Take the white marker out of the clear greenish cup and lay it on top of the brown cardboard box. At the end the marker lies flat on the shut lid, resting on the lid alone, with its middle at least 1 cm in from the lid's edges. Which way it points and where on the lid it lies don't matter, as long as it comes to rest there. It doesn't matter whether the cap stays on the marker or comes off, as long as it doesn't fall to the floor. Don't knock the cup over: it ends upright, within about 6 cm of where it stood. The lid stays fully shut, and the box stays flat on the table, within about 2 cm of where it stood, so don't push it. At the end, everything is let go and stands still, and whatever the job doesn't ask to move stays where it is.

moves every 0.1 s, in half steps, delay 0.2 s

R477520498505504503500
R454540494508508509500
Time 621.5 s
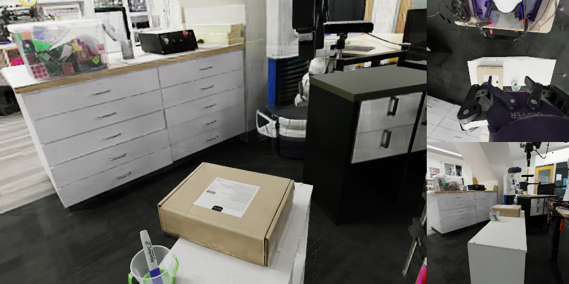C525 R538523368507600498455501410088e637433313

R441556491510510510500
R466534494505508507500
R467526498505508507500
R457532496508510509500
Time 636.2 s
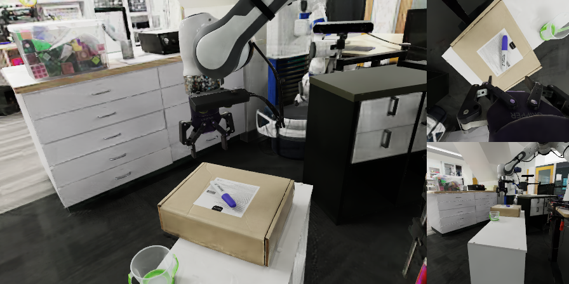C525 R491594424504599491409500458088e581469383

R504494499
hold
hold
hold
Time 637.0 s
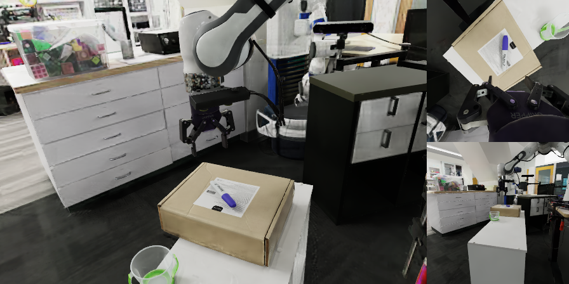C525 R491593424504600491409500458088e582468382

hold
hold
hold
hold
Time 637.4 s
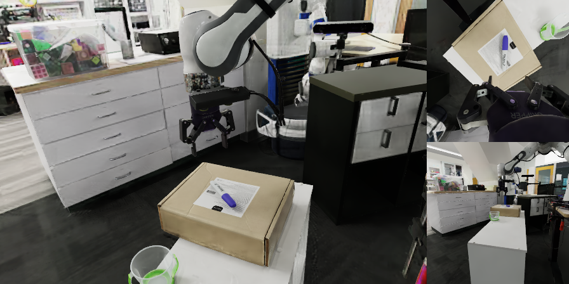C525 R491593424504599491409500458088e582468382

hold
hold
hold
hold
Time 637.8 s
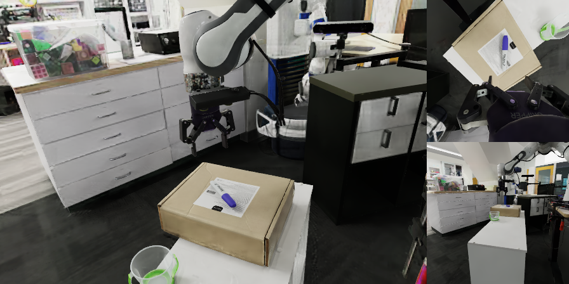C525 R491593424504599491409500458088e582468382

done
